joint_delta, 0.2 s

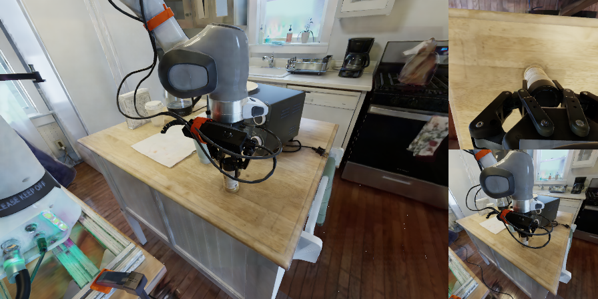R joints -12 13 -31 -140 14 151 -54, 346 -338 69, 0 0 -100, -1 100 0, 46. Camera 0 -550 403, 70 46 -54, 53 -85 -4

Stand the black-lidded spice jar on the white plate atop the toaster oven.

R499510503508501497501460
